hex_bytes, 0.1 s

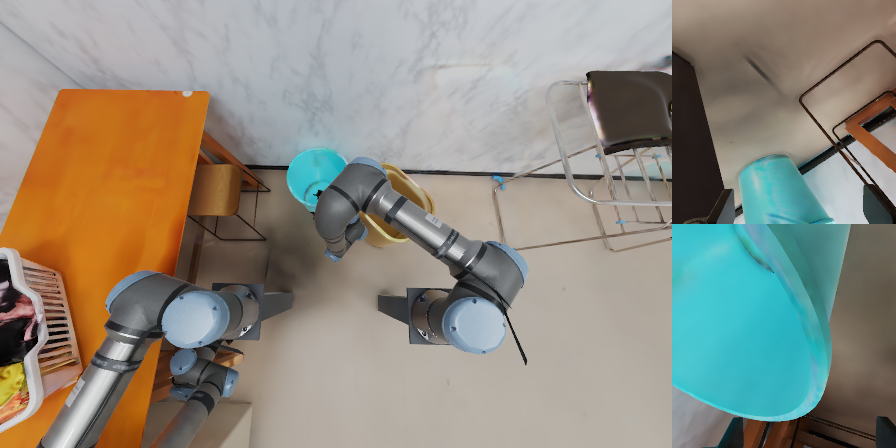R -113 1146 429, -57 71 42, -17 40 -90, 87. L -480 1142 -107, 15 65 74, -79 -37 49, 88. Camera 1514, 0 96 27, 100 0 0

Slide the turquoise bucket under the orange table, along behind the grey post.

8058037FF8047F9806009800800800800800800006
